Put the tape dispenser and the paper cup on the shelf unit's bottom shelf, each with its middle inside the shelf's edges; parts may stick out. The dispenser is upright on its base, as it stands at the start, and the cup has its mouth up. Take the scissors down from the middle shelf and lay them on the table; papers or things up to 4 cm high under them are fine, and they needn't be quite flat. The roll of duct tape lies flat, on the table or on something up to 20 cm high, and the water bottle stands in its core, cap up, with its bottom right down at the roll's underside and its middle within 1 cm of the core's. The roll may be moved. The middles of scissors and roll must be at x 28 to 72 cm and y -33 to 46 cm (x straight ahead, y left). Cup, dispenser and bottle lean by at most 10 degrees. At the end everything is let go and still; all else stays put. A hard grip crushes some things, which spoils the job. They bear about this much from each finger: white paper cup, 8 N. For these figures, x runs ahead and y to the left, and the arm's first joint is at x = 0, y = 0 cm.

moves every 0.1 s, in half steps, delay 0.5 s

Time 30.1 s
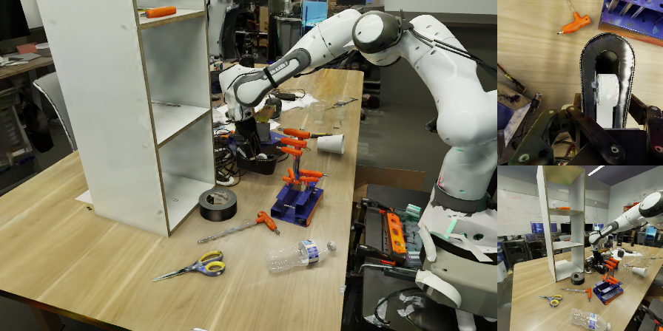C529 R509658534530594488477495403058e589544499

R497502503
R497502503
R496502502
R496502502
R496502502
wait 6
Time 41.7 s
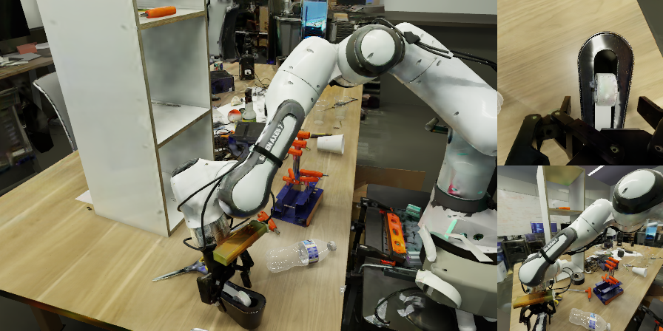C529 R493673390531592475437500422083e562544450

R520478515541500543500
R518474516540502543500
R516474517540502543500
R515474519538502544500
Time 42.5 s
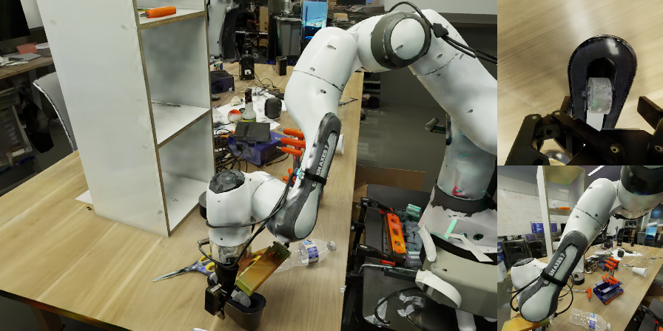C529 R492675388496600502438500421083e568533434

R505472515533502544500e566488389
R506472513533502544500
R503474512535502543500
R500478513536504545500
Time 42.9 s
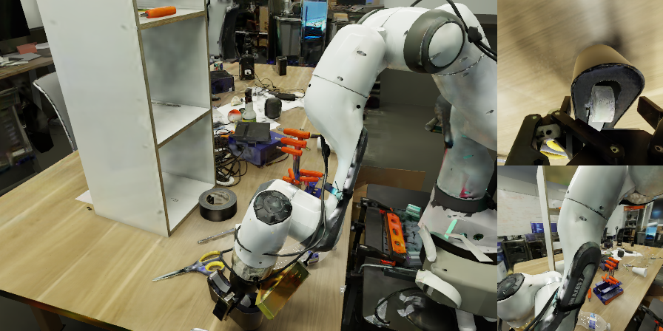C529 R493675389474594521438501421083e575529418

R496484515526502532500
R493488514516502521500
R490490516509502511500
R487486519507502506500
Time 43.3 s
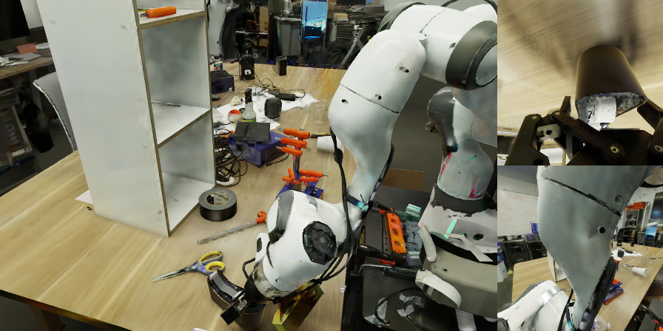C529 R494672389454581536438500421083e582529403

R485486516504502505500
R488486512
R492488506
R496492502
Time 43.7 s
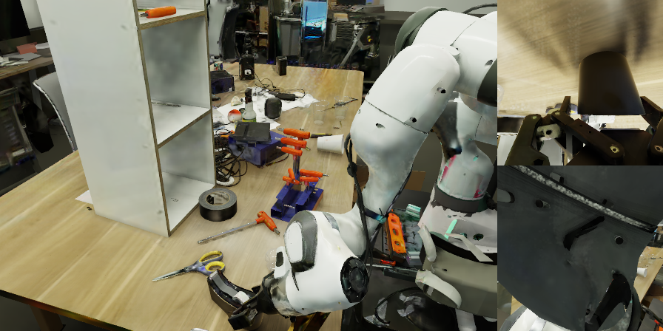C529 R495672389445571543438500422083e587531395

R501496497
R504498498
R502498499
hold
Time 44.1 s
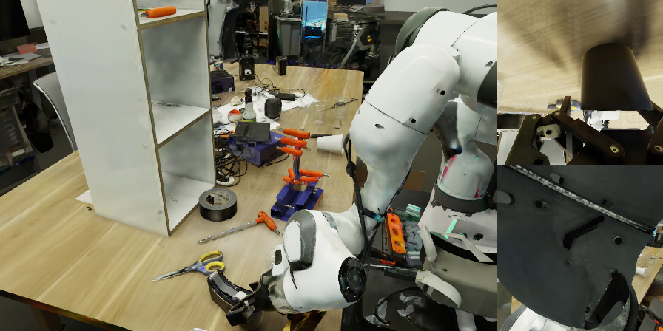C529 R493671391444570545437500422083e587531395

hold
hold
hold
hold
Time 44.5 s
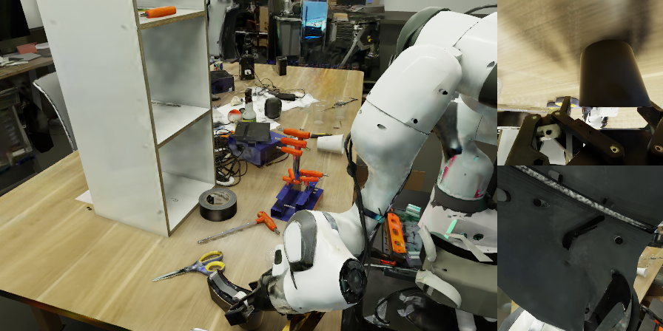C529 R493671391444569545437500422083e587531395

R503500501499500498460
R503500501499500498460
R503500501499500498460
R503500501499500498460
R503500501499500498460
R503500501499500498460
R503500501499500498460
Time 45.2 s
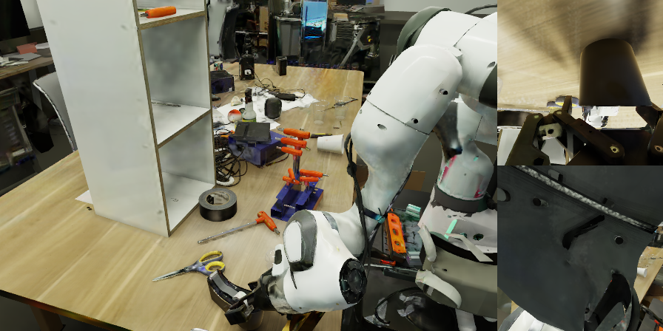C529 R493670391444569545437500422067e587531395

hold
hold
hold
hold
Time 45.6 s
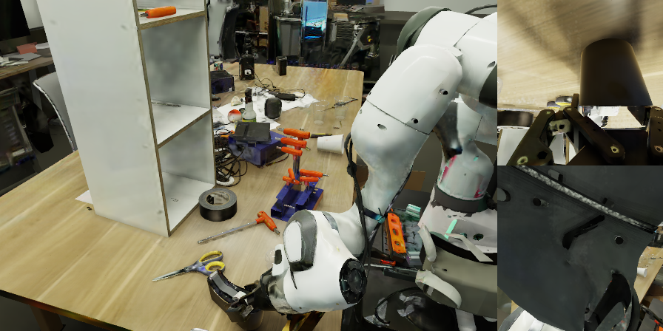C529 R493670391444569545437500422063e587531395

R498480514498500496490
R495458528498500495490
R486434561494504492490
R476410588490506492490
R467398610485514496490
R464392620480518500490
R468406609482522504490
R472422592484522507490
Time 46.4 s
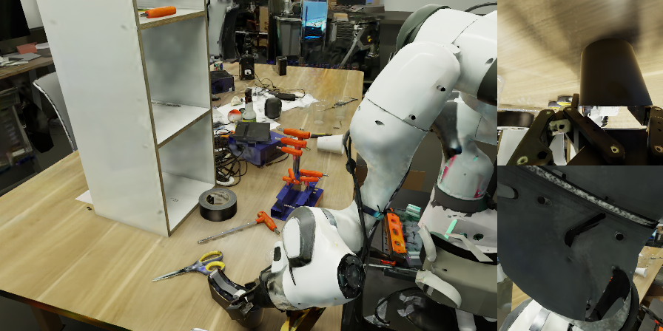C529 R493669394445571545437500422063e587528398

R473434576485522511490
R479454545489516509490
R473460547490518511490
R467462553489522514490
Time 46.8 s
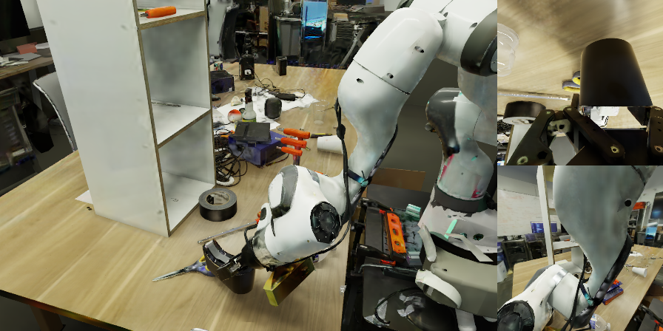C529 R487656412450575543430494429063e587520409

R458460567489524518490
R462466552491520515490
R453468557492516517490
R445470558494516516490
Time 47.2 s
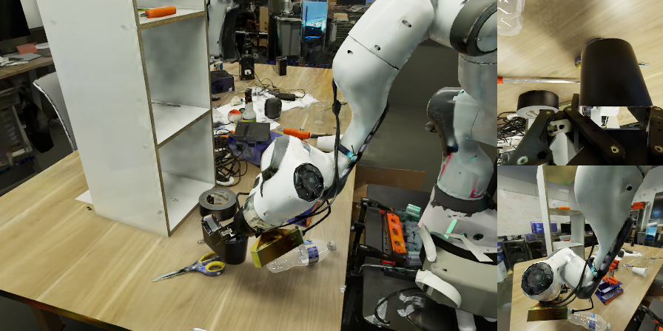C529 R484650423452576543424488436063e588515416

R434470567496516520490
R438474552497510517490
R434482557500508515490
R428490559502506514490
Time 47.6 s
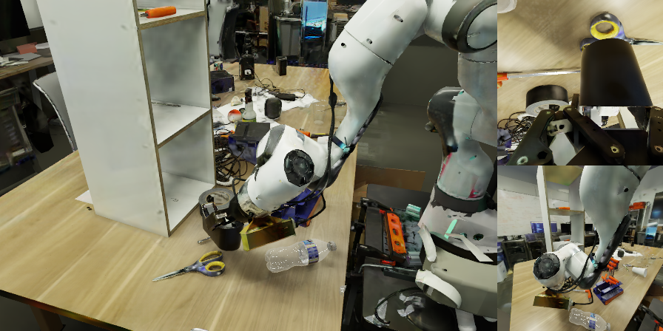C529 R481647433453576544419481445063e588515419

R421494569502506514490
R429496552504502514490
R425500558505500511490
R423502562507498510490
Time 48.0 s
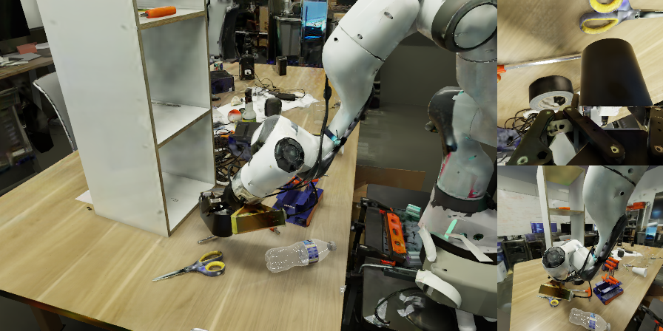C529 R477644443452575545416476452063e586515421

R417502569507496510490
R426500554507496510490
R425502556508494507490
R422504560510492507490
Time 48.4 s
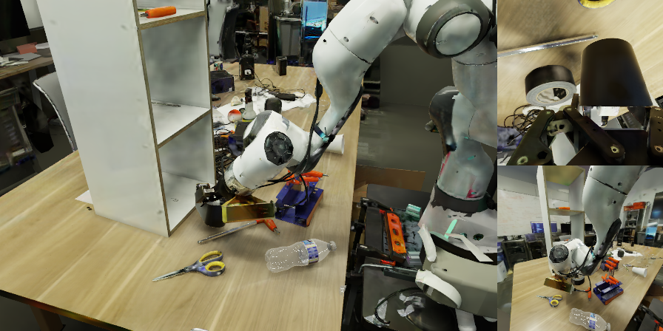C529 R472645453452574547415473455063e582518423

R416506567511488506490
R427504553511488506490
R425508556512486503490
R424510559512484501490
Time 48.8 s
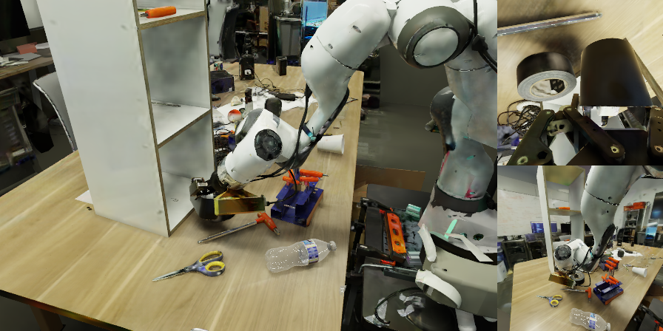C529 R467646463451573548415473455063e577522425

R416512567513482500490
R427508553512484501490
R426510556513482499490
R423512557514480498490
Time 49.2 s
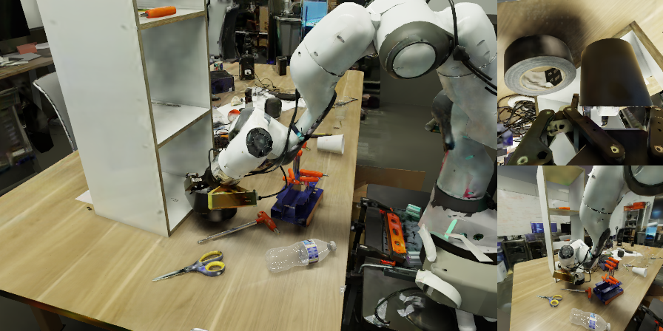C529 R461648473450571549416473453063e573528428

R417516564516478497490e458572537
R428514548513482499490
R428520548512480497490
R424522550513478494490
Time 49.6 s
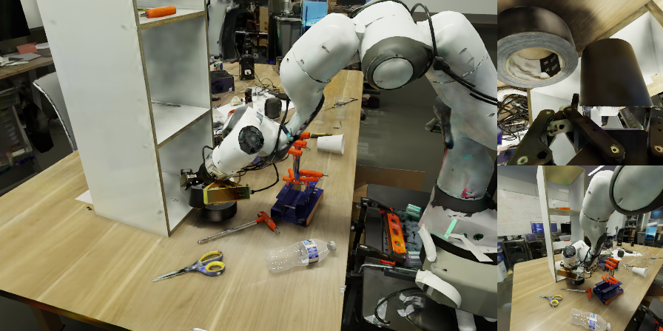C529 R456651483449571549418476448063e568534432

R419524559515476493490
R428520544512482497490
R428522548511480495490
R426526549513478494490
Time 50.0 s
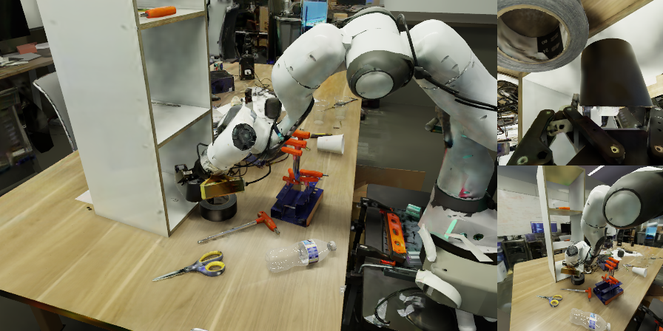C529 R449653495448570549421482441063e564541439

R423528553513476494490
R434524543511480495490
R439524541511482495490
R442522533511484495490
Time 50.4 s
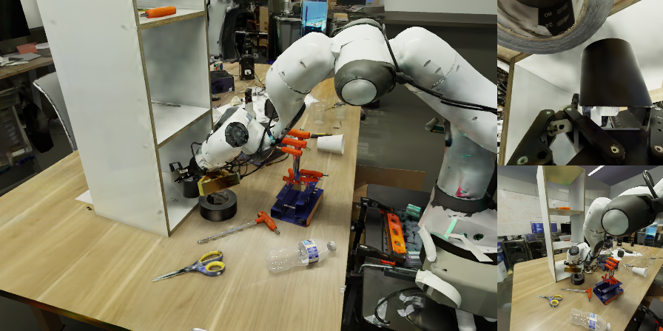C529 R445656503447570548425488435063e561546447

R444520528512486497490
R449520523510488498490
R456516515508490498490
R462520509508494498490
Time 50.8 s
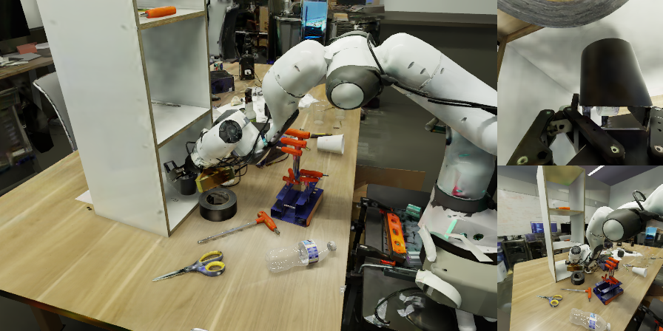C529 R439660512446571546431494428063e560553456

R465520505506496499490
R468522502506496499490
R471524498505496502490
R474524496
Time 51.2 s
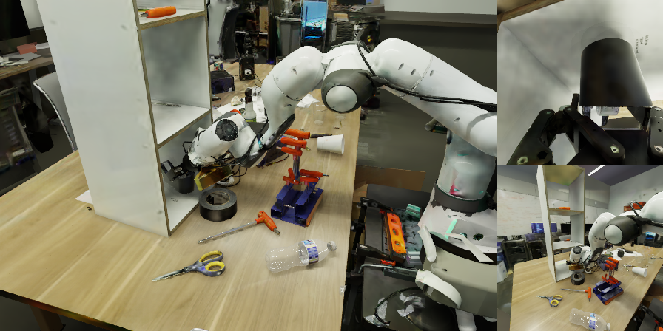C529 R436662516445571544435498424063e560558463

R476522496
R475516494
R475512494
R478510495
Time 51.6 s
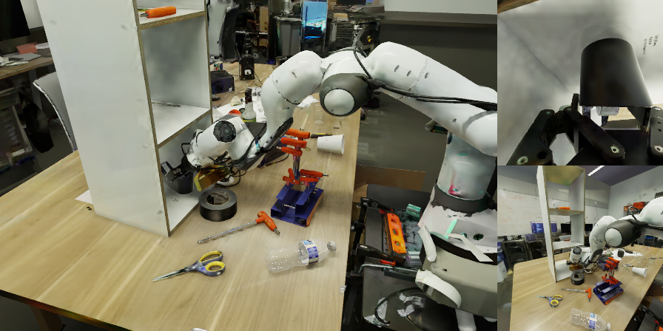C529 R434664518445571544436499423063e560561465

R480510494
R481510493504500500520
R481510493504500500520
R484510494503500501520
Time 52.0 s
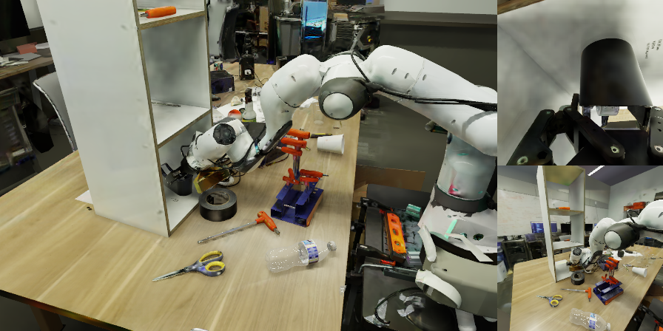C529 R434665518445571544437499423063e560564465

R489510494502500499513
R498514495501500497505
R502514495
R505510496
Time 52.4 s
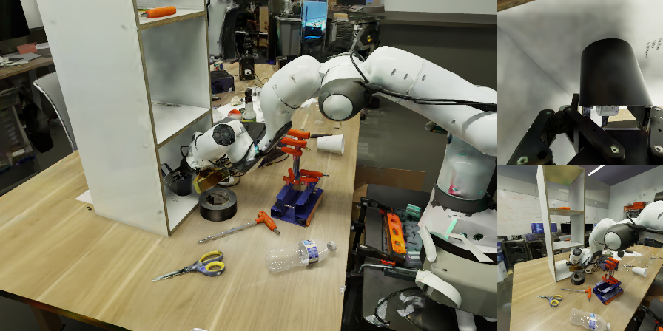C529 R433665518444570545437499423069e560565465

R504504498
hold
R503496501
R503496501
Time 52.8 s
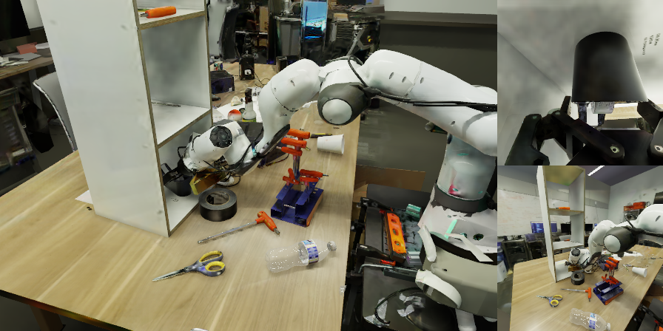C529 R431667517444569545437500422083e559567465

R503498501
R503498501
R503498501
R503496501
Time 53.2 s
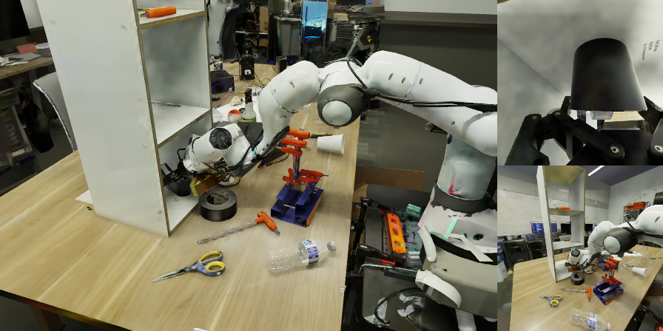C529 R431667517445570545437500422083e559567465

R503496501
R503496501
R503498501
hold
hold
R504500498
R504500498
R504500498
R504500498
R504500498
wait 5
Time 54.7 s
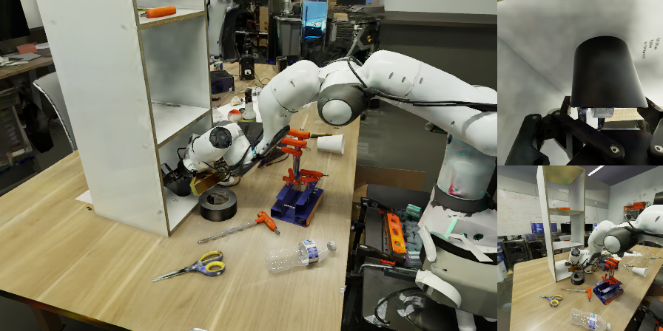C529 R431667517445570545437500423083e559567465

hold
R518490487
R537480474
R557468461
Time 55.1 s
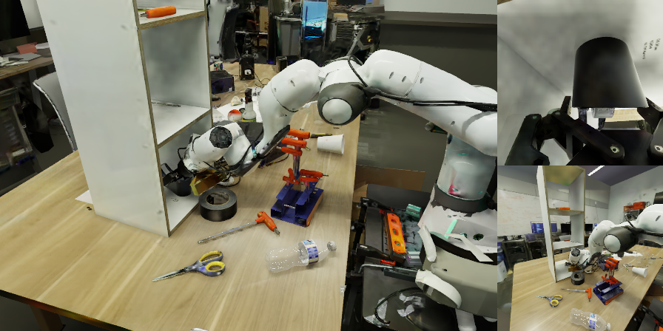C529 R431667517445570545437500423083e559566464

R571458454
R582450454
R588446453497504499500
R577454461
R588444457497504493486
R602432453495502489486
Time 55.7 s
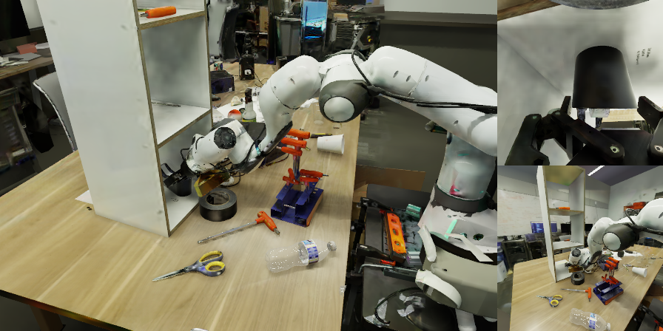C529 R436665513444570545438502421083e559560459

R617414458495502485488e571358468
R628398463497500479500
R635388478498500477500
R638386485497500475500
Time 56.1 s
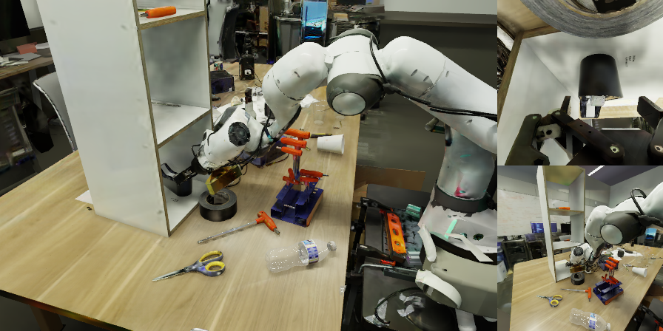C529 R447658507445570546438503422080e561547448

R640386498495498476500
R639386511494496477500
R639390531494496481500
R636396543494496483500
